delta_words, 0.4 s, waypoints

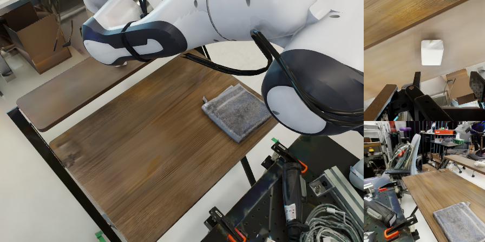R -199 586 668, -14 91 38, -95 -2 -31, 67. Camera 810, 0 82 57, 100 0 0

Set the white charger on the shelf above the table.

R right 16 down 2 near 9 tipright 1 close 1
